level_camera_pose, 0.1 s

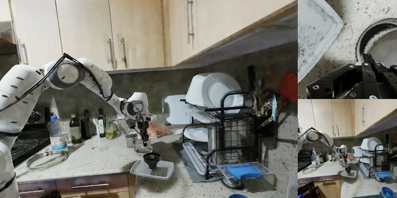R -56 400 910, 1 100 5, -31 -5 95, 3. Camera 481, -1 11 99, 100 7 0
R486600478501600505469495595003

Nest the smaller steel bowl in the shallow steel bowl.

R486599478497600507468493594000
